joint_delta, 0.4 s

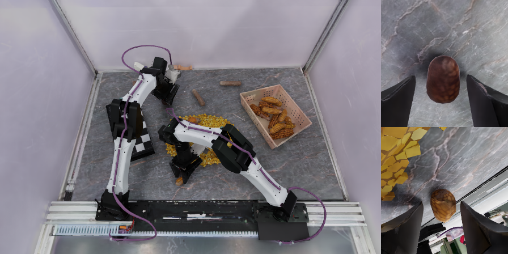R joints 58 141 112 -83 -17 99, 135 73 21, -44 -13 -89, -60 -69 40, 48. L joints -13 147 130 -52 8 19, 534 166 20, 32 -22 -92, -55 -83 1, 62. Camera -153 0 959, 49 4 -87, 1 -100 -4

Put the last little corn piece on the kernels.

R508514501491506500465 L498527506499488497460
